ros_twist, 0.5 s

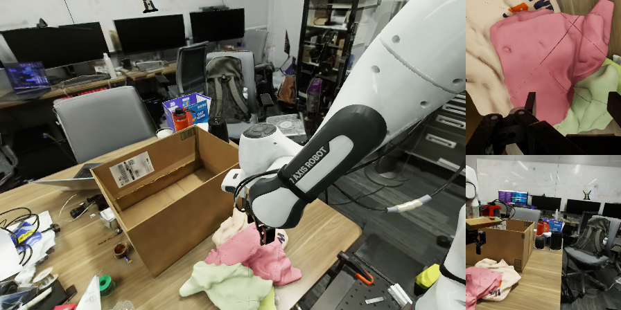R 402 117 185, 1 0 -100, -97 24 -1, 73. Camera 106 387 761, 66 -46 -59, -60 -80 -6

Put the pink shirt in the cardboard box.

twist: {linear: {x: 0.000, y: -0.005, z: -0.113}, angular: {x: 0.00, y: 0.00, z: 0.00}}
gripper: {position: 0.072}
